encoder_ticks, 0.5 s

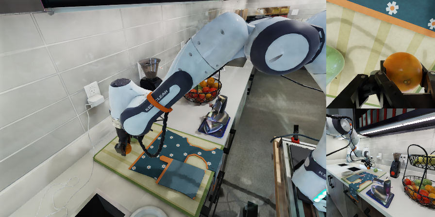R joints 14 44 1 -88 -2 141 0, 724 191 61, 16 4 -99, -26 96 -1, 46. Camera 301 537 603, 43 -72 -54, -88 -47 -7
2202,2544,2064,1044,2022,3657,2050,46

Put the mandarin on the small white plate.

2288,2373,2078,839,2014,3640,2114,43
